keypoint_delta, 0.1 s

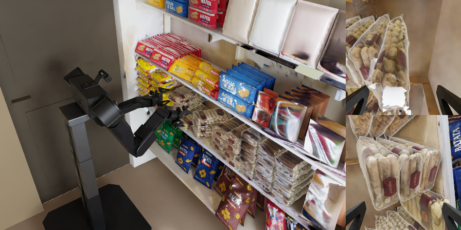R 91 1182 1676, 82 52 25, -50 85 -15, 99. L -31 1117 1871, 88 1 48, 2 -100 -2, 88. Base. Camera 1321, 0 56 83, 100 0 0

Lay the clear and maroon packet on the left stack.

R499499502502496501496504500 L520487470492496514493505511 B500500500
